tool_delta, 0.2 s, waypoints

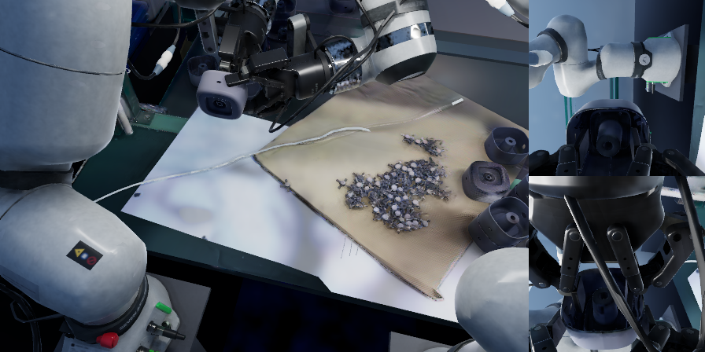R -61 474 485, -96 8 -28, 4 99 15, 79. L -73 472 495, -24 14 -96, 2 99 13, 49. Camera 725, 0 83 56, 100 0 0

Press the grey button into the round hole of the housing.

R500499499501500500459 L500500500500500500485
